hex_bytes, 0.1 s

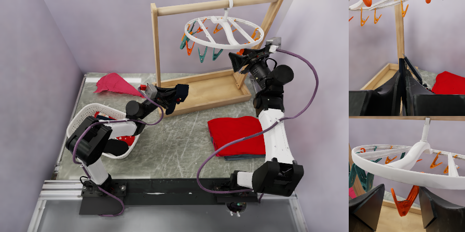R 252 483 585, -49 -27 83, 86 1 51, 53. L 24 644 529, 77 -44 45, 50 0 -86, 7. Camera 957, 2 85 52, 100 -2 0

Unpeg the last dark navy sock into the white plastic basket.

8008008008008008006228227EA7D880F80580BFFF
